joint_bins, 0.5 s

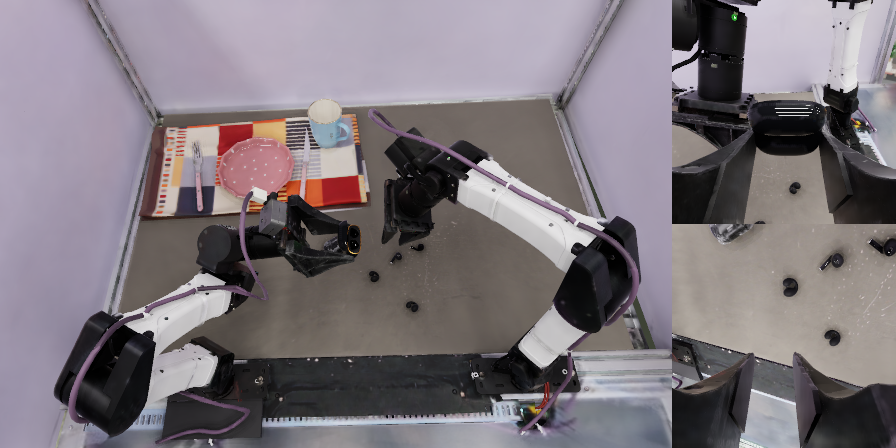R joints 40 92 83 -61 -6 41, 237 -55 170, 17 31 -93, 3 -95 -31, 34. L joints -29 64 23 71 60 -25, 166 38 289, -3 -97 24, -100 3 -1, 54. Camera -179 29 951, 50 3 -87, -1 -100 -5

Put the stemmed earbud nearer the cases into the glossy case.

127 148 121 129 157 188 97 128 129 129 128 129 128 37
